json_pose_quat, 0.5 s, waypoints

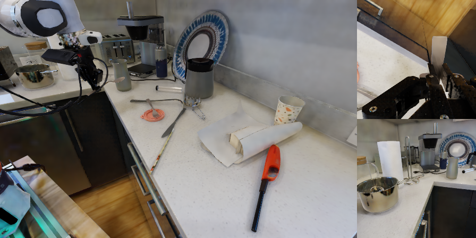R 420 64 119, 14 0 -99, -12 99 -1, 14. Camera 67 -597 405, 68 48 -55, 57 -82 0
{"arm": {"position": [0.420, 0.064, 0.119], "rotation": [0.071, -0.059, 0.996, -0.003], "gripper": 0.014}}

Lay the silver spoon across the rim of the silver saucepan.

{"arm": {"position": [0.383, 0.273, 0.146], "rotation": [0.077, -0.245, 0.966, 0.022], "gripper": 0.000}}
